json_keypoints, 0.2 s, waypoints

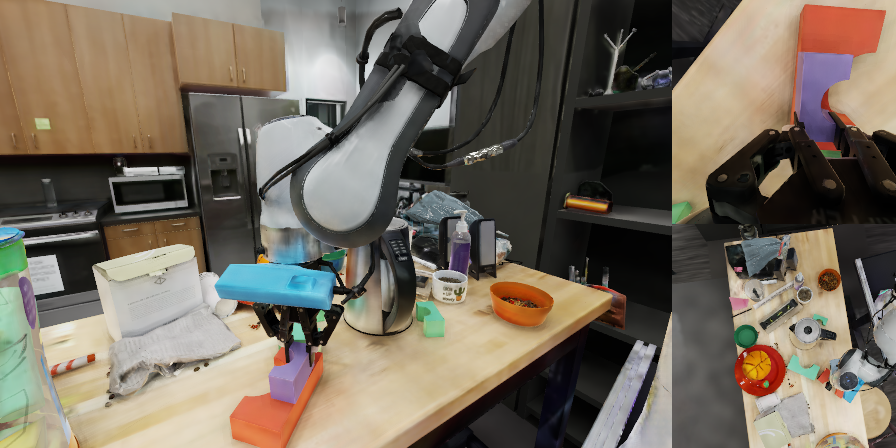R 400 260 62, 1 1 -100, 81 59 1, 30. Camera 58 457 370, 76 -61 -25, -63 -78 -2
{"arm": {"points": [399.2, 259.5, 182.0, 379.4, 245.4, 61.8, 420.2, 275.0, 62.2]}}

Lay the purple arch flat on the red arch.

{"arm": {"points": [399.9, 260.3, 180.3, 392.3, 255.4, 60.2, 408.5, 267.2, 60.4]}}
